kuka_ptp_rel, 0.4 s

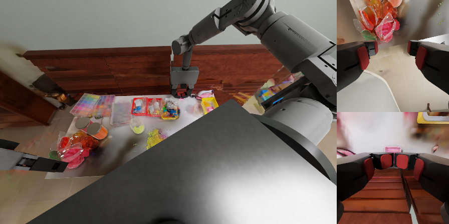R joints 6 73 115 55 143 -49 43, 574 -435 -1, -1 1 -100, 52 85 0, 1. L joints -158 -65 139 -111 -80 127 -33, 447 372 216, -1 2 -100, -71 -70 -1, 106. Torso joints 516. Base. Head -32 58. Camera 131 -31 726, 44 -28 -85, -53 -85 0

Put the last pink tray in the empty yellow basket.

R: PTP_REL {A1 -3.70, A2 0.05, A3 3.28, A4 -8.39, A5 -0.57, A6 -4.01, A7 -4.30}
R: GRIP(0.0)
